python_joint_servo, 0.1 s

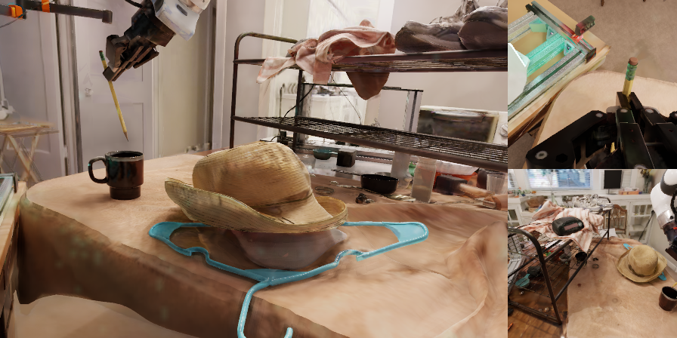R joints -21 -13 12 -145 28 91 24, 278 84 248, -50 53 -68, 71 70 2, 6. Camera 203 -667 240, 46 86 -23, 89 -46 7
arm.servo_j([-0.361, -0.227, 0.217, -2.528, 0.496, 1.595, 0.413])
arm.gripper.move(0.006)

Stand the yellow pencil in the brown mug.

arm.servo_j([-0.371, -0.204, 0.211, -2.513, 0.471, 1.592, 0.426])
arm.gripper.move(0.000)
